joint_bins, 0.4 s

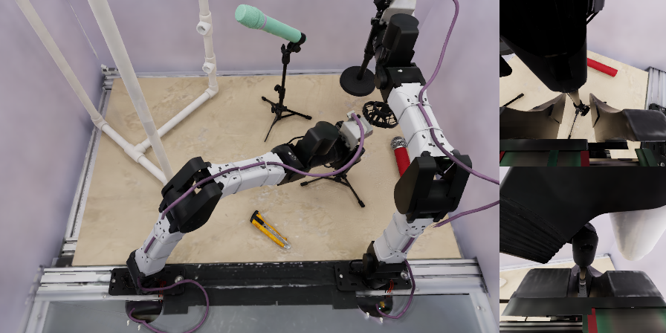R joints 1 101 98 -4 10 1, 559 -319 352, 98 -14 -15, -15 -99 1, 10. L joints -61 125 99 8 3 0, 301 -260 173, 41 -86 -32, -90 -43 1, 49. Camera -176 29 964, 48 -1 -88, -2 -100 0

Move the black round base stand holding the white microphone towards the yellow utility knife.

128 128 128 128 128 128 0 128 127 127 128 128 128 142
